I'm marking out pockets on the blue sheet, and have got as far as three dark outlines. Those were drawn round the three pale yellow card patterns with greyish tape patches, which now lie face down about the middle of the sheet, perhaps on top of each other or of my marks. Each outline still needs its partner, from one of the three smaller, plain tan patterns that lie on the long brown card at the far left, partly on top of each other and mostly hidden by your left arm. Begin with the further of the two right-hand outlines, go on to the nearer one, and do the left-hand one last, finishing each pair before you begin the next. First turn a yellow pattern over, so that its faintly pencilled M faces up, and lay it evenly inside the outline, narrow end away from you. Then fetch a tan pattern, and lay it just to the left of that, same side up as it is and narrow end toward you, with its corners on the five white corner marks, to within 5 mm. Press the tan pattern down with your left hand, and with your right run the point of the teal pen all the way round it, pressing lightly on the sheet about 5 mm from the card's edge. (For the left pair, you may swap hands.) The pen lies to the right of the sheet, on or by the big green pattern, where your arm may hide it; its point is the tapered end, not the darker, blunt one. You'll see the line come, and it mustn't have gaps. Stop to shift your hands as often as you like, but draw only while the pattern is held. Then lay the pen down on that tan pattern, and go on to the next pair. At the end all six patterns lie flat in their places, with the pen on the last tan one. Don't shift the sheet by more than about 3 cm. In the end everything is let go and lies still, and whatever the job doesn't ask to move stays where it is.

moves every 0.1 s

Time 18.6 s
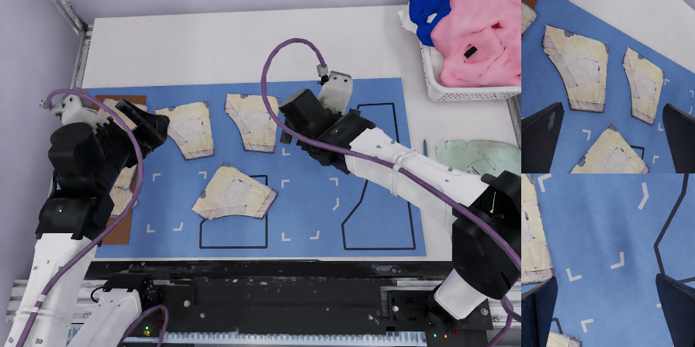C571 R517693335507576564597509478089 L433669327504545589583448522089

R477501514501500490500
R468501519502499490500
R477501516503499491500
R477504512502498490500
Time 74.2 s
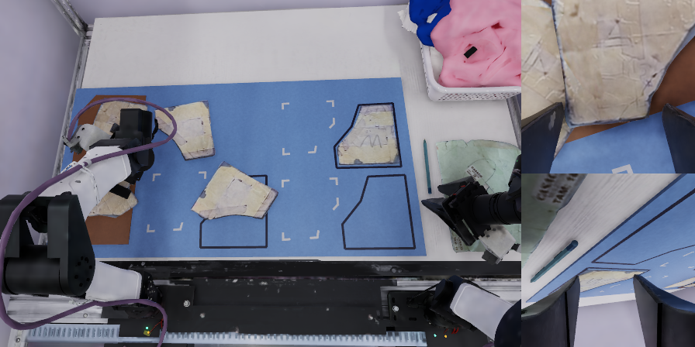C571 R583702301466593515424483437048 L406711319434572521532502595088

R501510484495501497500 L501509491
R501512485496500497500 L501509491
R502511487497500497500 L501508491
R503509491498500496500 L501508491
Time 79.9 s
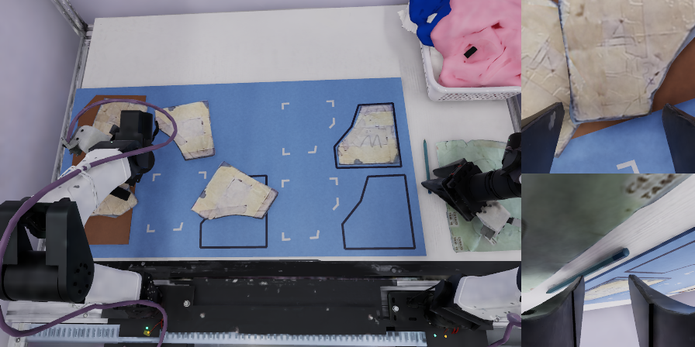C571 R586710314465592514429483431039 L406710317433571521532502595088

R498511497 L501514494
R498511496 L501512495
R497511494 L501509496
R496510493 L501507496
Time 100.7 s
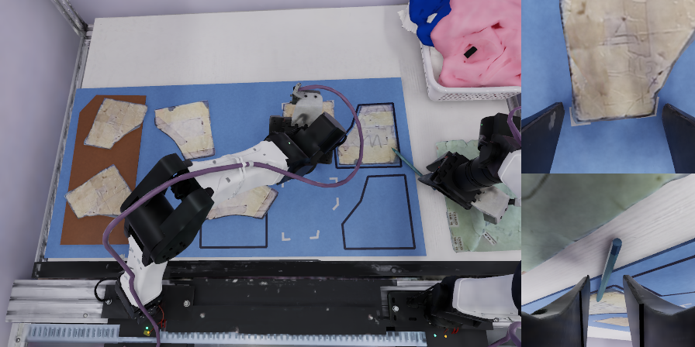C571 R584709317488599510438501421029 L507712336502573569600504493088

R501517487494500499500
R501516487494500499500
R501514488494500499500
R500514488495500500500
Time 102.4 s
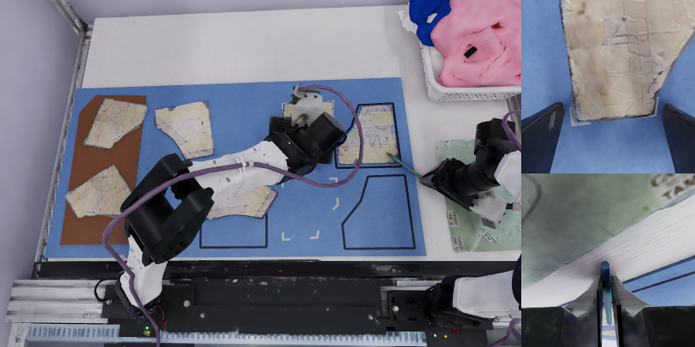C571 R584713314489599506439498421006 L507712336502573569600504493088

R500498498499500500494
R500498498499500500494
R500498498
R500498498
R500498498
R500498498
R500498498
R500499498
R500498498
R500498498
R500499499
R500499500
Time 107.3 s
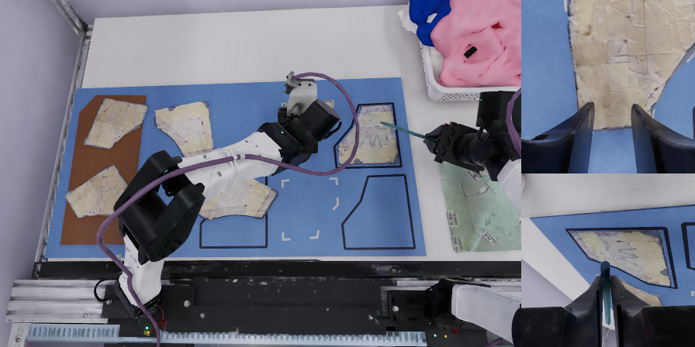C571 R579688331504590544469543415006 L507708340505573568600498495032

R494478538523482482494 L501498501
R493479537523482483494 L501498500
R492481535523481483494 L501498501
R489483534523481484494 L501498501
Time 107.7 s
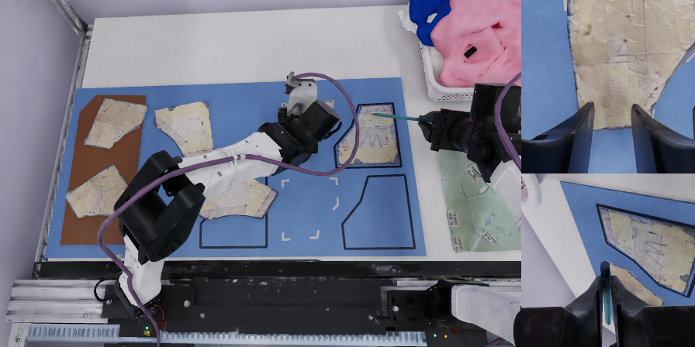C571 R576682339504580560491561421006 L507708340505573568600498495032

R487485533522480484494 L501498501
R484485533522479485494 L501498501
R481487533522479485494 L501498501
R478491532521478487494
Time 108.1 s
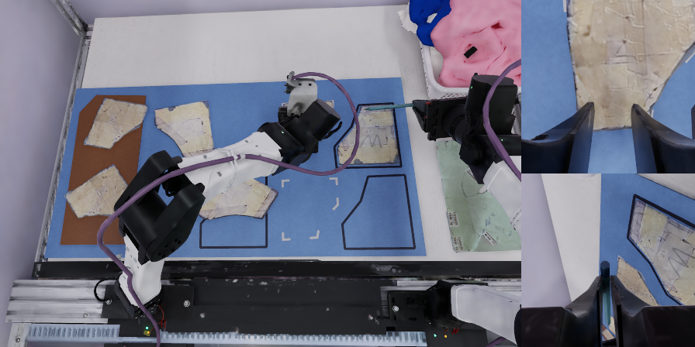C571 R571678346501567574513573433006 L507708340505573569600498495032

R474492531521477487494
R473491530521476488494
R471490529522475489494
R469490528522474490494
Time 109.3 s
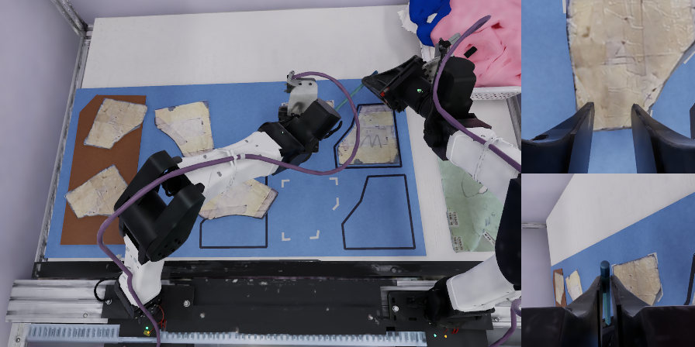C571 R546680363456537581556583492006 L507707340505572569600498495032

R454482520528472497494
R453485517529473498494
R452487514529473499494
R451489512529473501494
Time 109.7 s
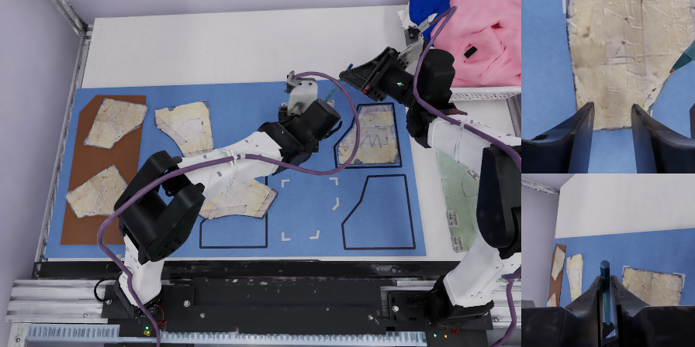C571 R534682367437525573555581519006 L507707340505572569600498495032

R451491510529473502494
R453493507528475503494
R457495503526478504494
R463494501524481504494
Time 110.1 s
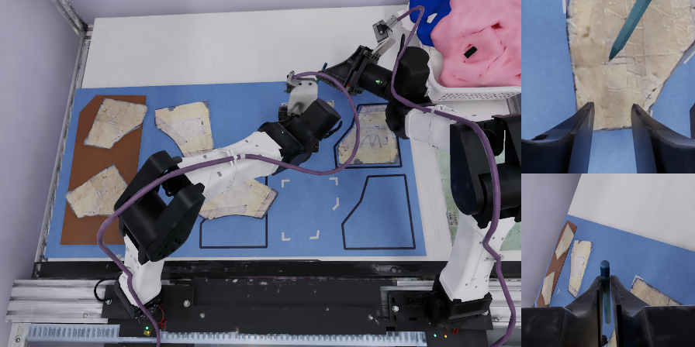C571 R522686370421513560545578543006 L507707340505572569600498495032

R474491500520486504494
R480492499518490503494
R485493498516492503494
R485497498514493503494
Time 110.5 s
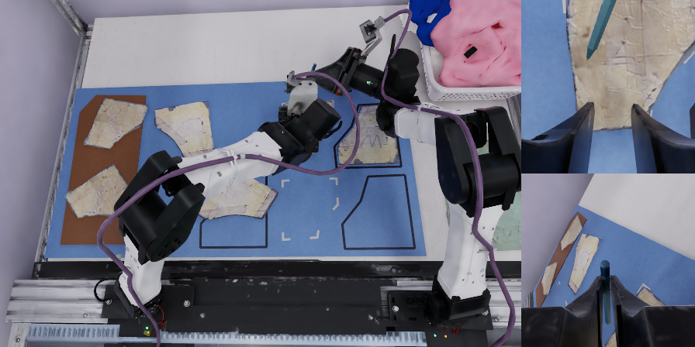C571 R517686370416506554539575554006 L507707340505572569600498495032

R486500498512494502494
R487501498511495502494
R488499498511495502494
R488498499511495503494
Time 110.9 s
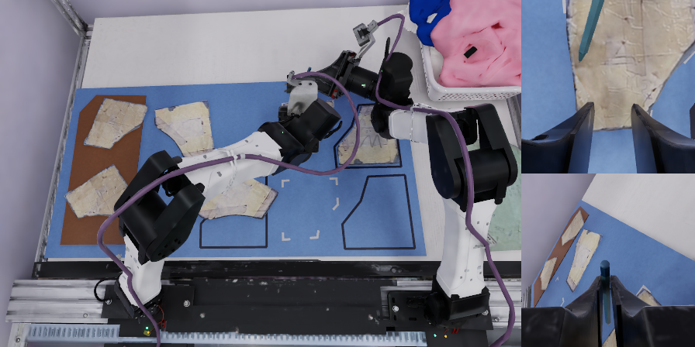C571 R515689369414503550536573558006 L507707340505572569600498495032

R489499498511496503494
R491498498510497502494
R493496498508497502494
R494494498508498502494
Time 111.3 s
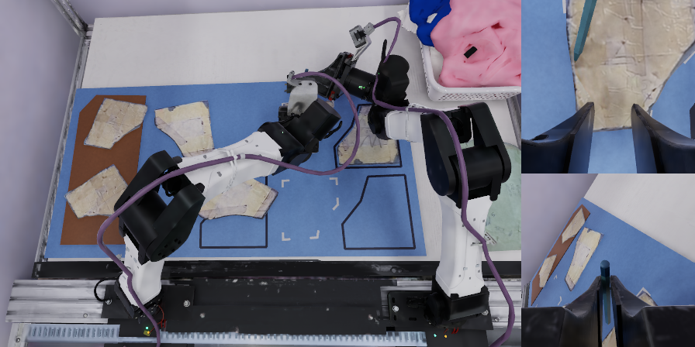C571 R513690369413501548534572560006 L507707340505572569600498495032

R495494499507498502494
R495495499507499502494
R495496499506499502494
R496496499506499502494
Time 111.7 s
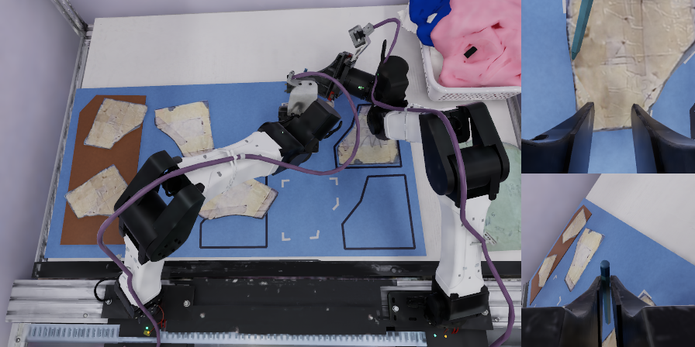C571 R513690369412499548534570563006 L507707340505572569600498495032

R497496499505499501494
R499495500504500501494
R500495501
R500497501
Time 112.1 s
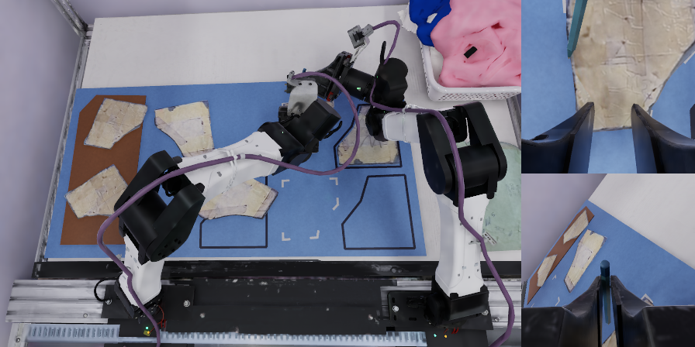C571 R512689369412497547532568566006 L507708340505572569600498495032

hold
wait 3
R493503498502497499494 L499507499499501501500
R485505495505493499494 L498515498498500503500
R486505495504494499494 L498519497497500503500
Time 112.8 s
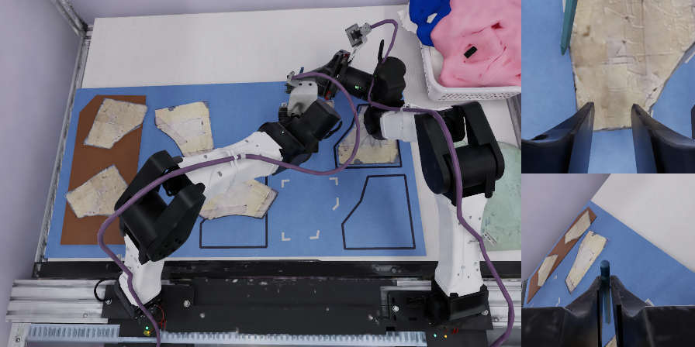C571 R510688369411495545531567568006 L507709340505573568600498495032

R491507495503495499494 L497521497497500504500
R498505496502498499494 L496518495497501503500
R502502499 L495515494496501503500
R501502499 L493516492495501504500
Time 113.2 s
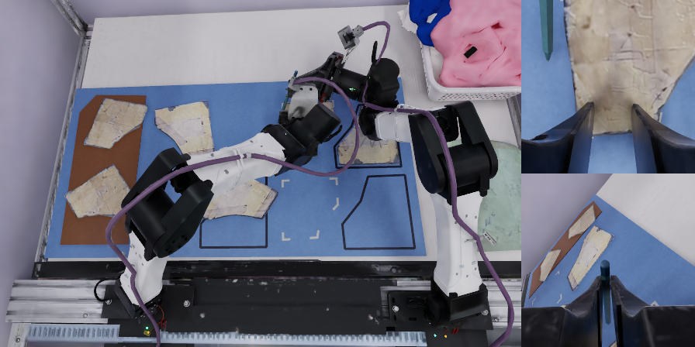C571 R508689367409495542528566569006 L507712339503575567600501495032

R502503500 L491521488493501505500
R502503500 L490524486492502506500
R501503499 L488528483491502507500
R498510498501499499494 L488528484491502507500
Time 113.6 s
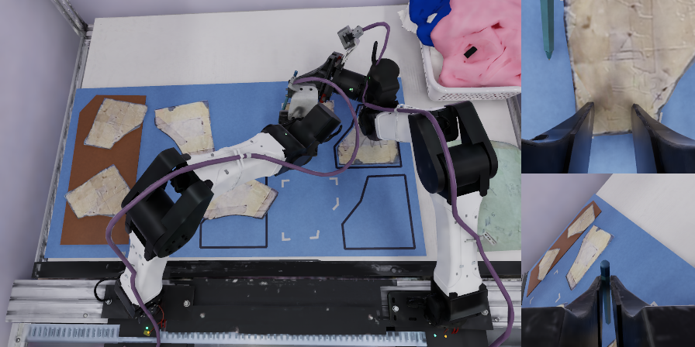C571 R508689367409494541528565571006 L507712339503575567600501495032

R496516496 L488528484491502507500
R496523498499500497494 L488527484491502507500
R498525500497501495494 L488527484491502507500
R499509507503502493494 L488528484491502507500
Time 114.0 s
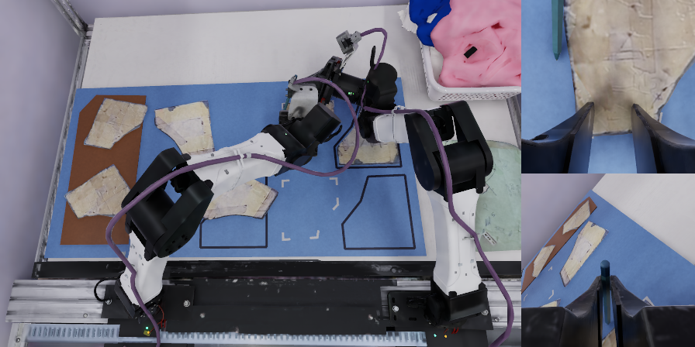C571 R507693367409495541529564571006 L507712339503575567600501495032

R498499512508502490494 L488527485491502506500
R498495519511504488494 L488526485492502506500
R499493523511507488494 L488526485492501506500
R500494523510508487494 L489526484492502507500
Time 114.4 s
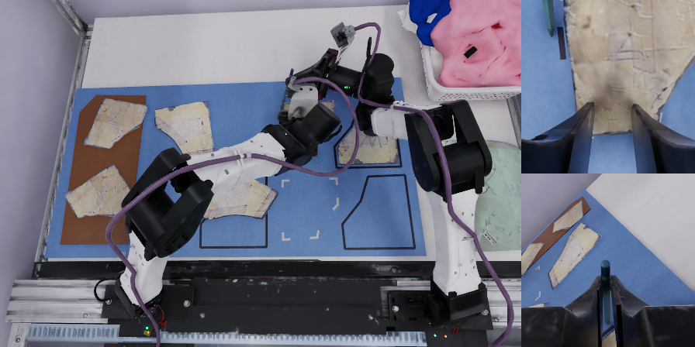C571 R506691371409497540532554578006 L507712339503575567600501495032

R500495523508509487494 L488527484491502507500
R501496525506511487494 L487527485492502507500
R501496526505512486494 L488526485492501507500
R502496529503514486495 L488526485492502506500
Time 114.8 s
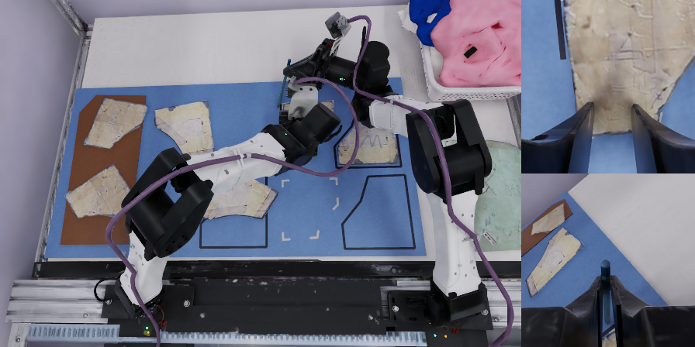C571 R504689377411501545541544580006 L507712339503575567600501495032

R503495530502515485494 L488527485492502507500
R514507518497518483494 L488527485492502506500
R525519506492521481495 L488527484491502507500
R535525495487524480494 L487527485491502507500
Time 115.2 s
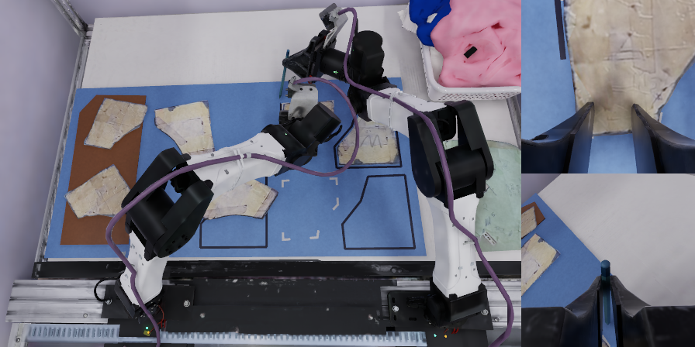C571 R505689382418510556555537575006 L507712339503575567600501495032

R539530489484525479495 L487527484492502507500
R541530491482525480494 L488526485492502506500
R541530493482524481494 L489526484492502506500
R544525498484522482494 L488527484491502507500
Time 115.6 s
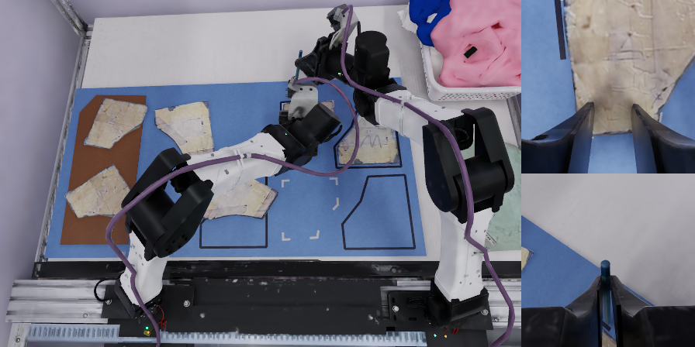C571 R512689382432524569573534560006 L507712339503575567600501495032

R548519501486521484494 L488527484492502507500
R546514501489516485495 L487527484492502507500
R545509501491512486495 L488526485492501507500
R539512493493504488494 L487527485491501507500
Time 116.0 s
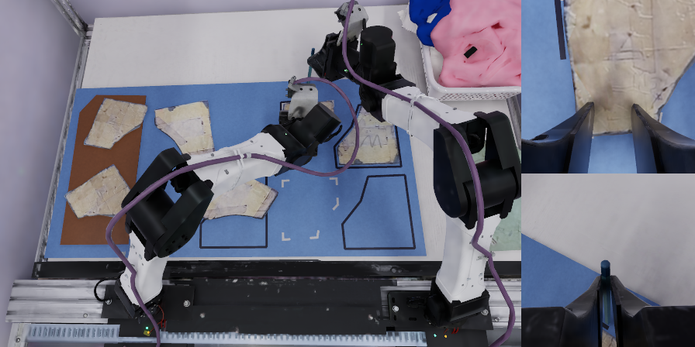C571 R520689383442533575581530550006 L507712339503575567600501495032

R532516485494496489494 L487527485491502507500
R527510483500490490494 L488526485492502506500
R523505481504486492494 L489526485492502506500
R523501480507483493495 L489527484492502506500
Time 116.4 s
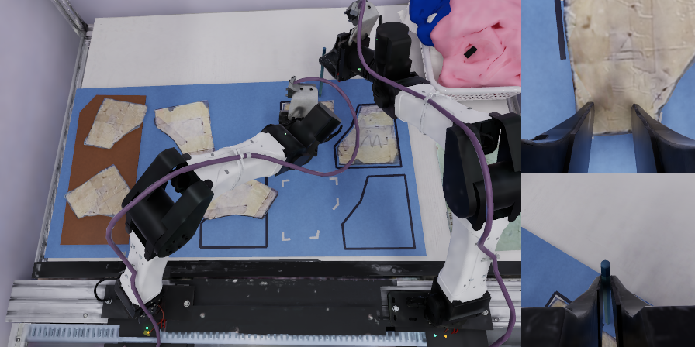C571 R526689382438532571578523557006 L507712339503575567600501495032

R523497480509482495494 L488527484492502507500
R526495481509482496494 L488527484492502507500
R528493482509483497495 L487527485492501507500
R520497475507486498495 L487527485492501507500
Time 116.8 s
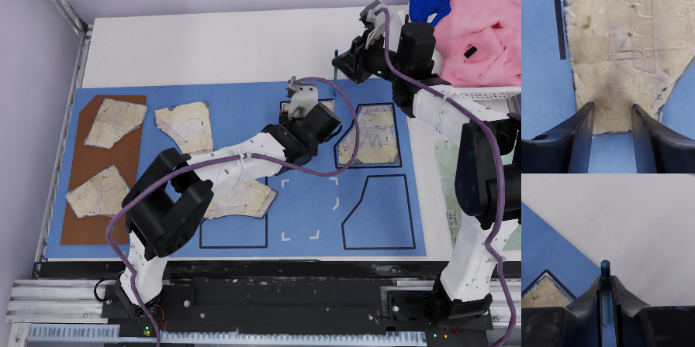C571 R534688380428527564569515571006 L507712339503575567600501495032

R510500467504489499495 L487527485491502506500
R492504457500490500495 L488527484491502506500
R480507453497490500495 L488527484491502506500
R482507463495493501494 L488527483492502507500
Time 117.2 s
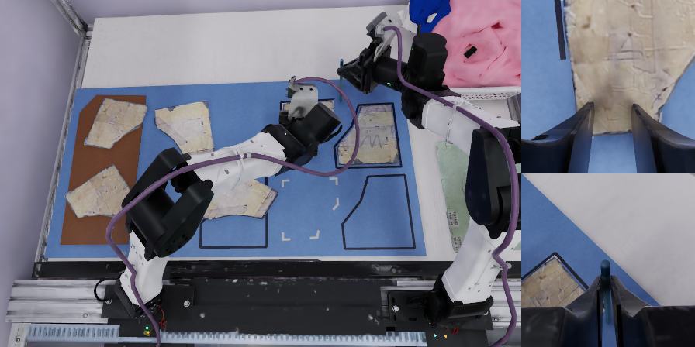C571 R535687372424524560563510577006 L507712339503575567600501495032

R487509465493495501494 L488527484492502507500
R493510465490498502494 L488527484492502507500
R500512465488502502494 L487527485492502507500
R503513466487505501494 L487527484491502507500
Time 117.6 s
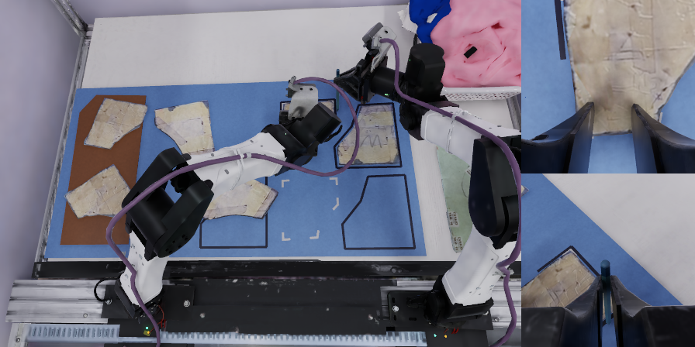C571 R533687366422523558562510578006 L507712339503575567600501495032

R504514467486507501494 L487527484492502506500
R505516467485508501494 L487527484492502507500
R501515470485507501494 L488527484492502507500
R496515474486507501494 L487527484492502507500
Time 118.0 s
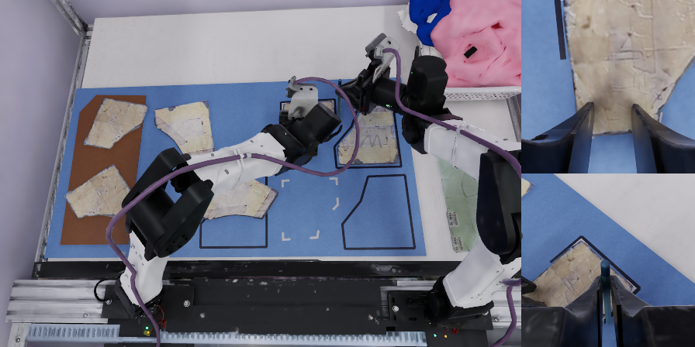C571 R533687360425525561565514575006 L507712339503575567600501495032

R496500483491503501494 L490521488494501505500
R497487488495501501494 L492516491495501504500
R501477493498499501494 L494512494497501503500
R501475495 L495512494497501502500
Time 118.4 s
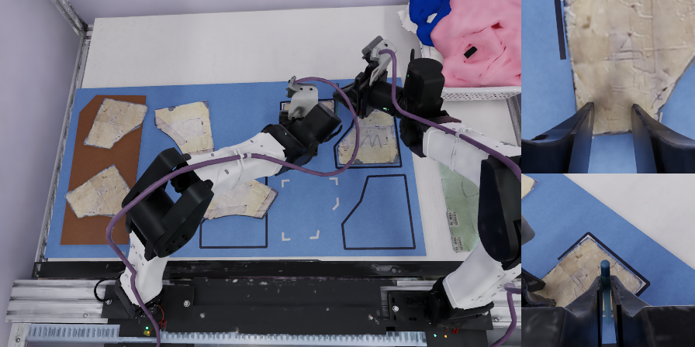C571 R532687358425528560565516574006 L507712339503575567600501495032

R506458492 L499494498500501499500
R511445487 L503477503504500495500
R511451486 L503478502504500496500
R510462490 L503479502504500496500
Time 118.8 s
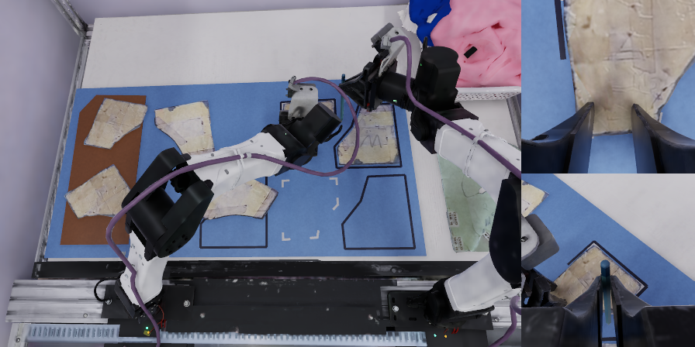C571 R534675357425525561565514575006 L507712339503575567600501495032

R504482492 L503479503504500496500
R502497492497498500494 L503479503504500496500
R502498493497499500494 L503479503504500496500
R501496494 L503479503504500496500
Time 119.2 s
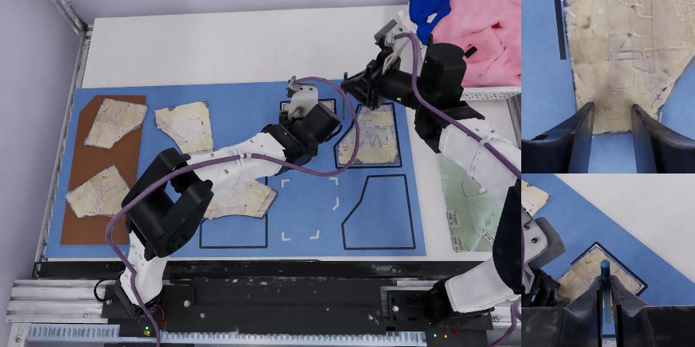C571 R534674356424526560564515575006 L507712339503574567600501495032

R502494496 L503479502503500496500
R502493497 L502482502503500496500
R501491499 L501490501
R500492500
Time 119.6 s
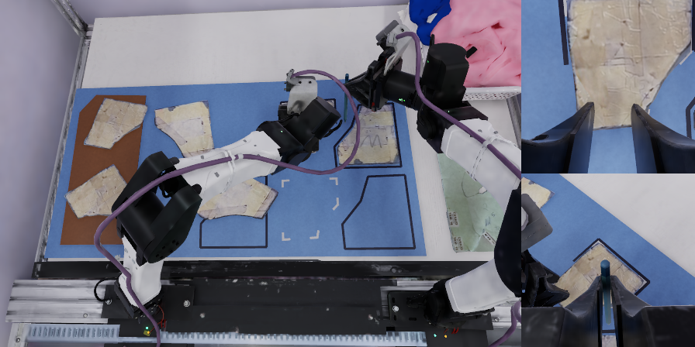C571 R535674355424527559564516575006 L508706340506572569600497495032

R499495501 L500506499
R499498501 L499508499
L500507500
L500506500
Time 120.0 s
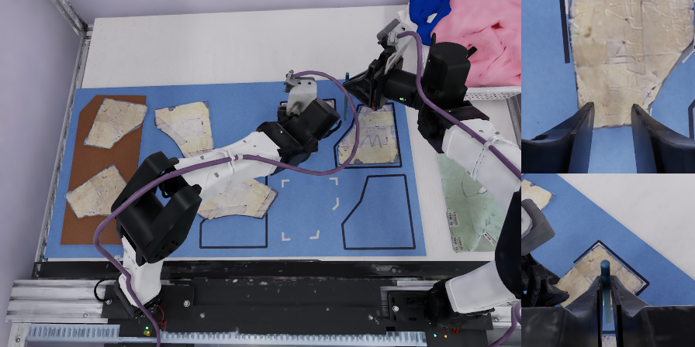C571 R535673355424527559564516575006 L507706340506572569600497495032

L501504501
L501504501
L501504500
L500504500
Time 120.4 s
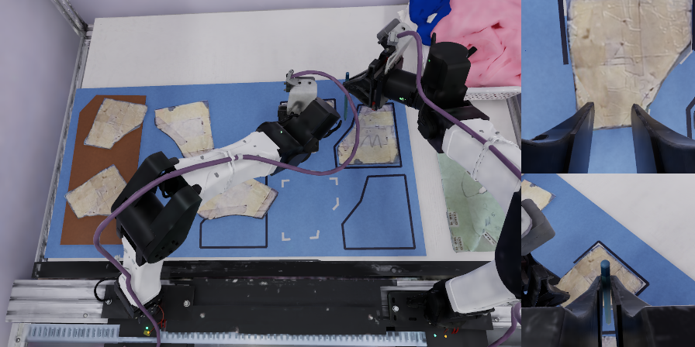C571 R535673355424526559564516575006 L508706340506572569600496495032

L500505500
L500505500
L500504500
L499504500
L499503500
hold
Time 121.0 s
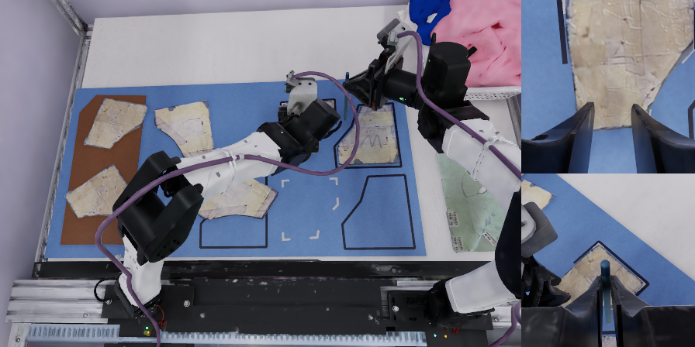C571 R535673355424526559564516575006 L507707340506572569600497495032

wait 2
L501493500501500499500
L502486501502500498500
L501486501
L501486501
L501487501
L501487501
R496494488507501498494 L501487501
R492487475514501496494 L501487501
R494488475514502496494 L501487501
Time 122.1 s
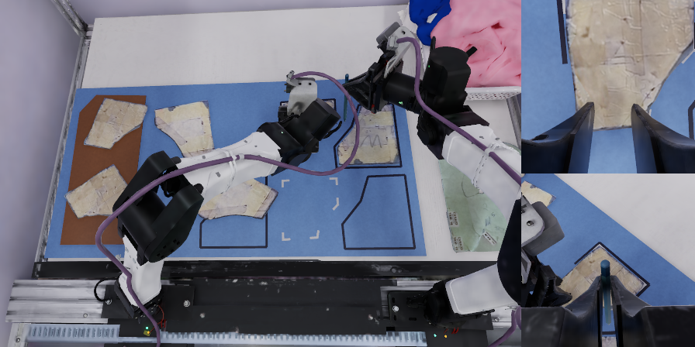C571 R534671351424524561564512576006 L507707340506572569600497495032

R490488470518502494494 L499481506501503494520
R490492472522504493494 L496475510499506490520
R486504467523506490494 L494472516497511486514
R483505466525506489494 L492473524496514483500
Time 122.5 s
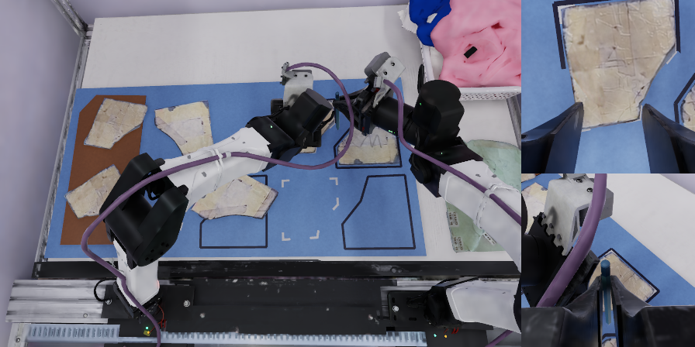C571 R527668340424516563563494577006 L507701342516572567599488490052

R481500472528508489494 L494480529495519485500
R483500478529510489494 L498487528495524487500
R481503483528511488494 L506492525495528492500
R480505488528512487494 L513491527497530495500
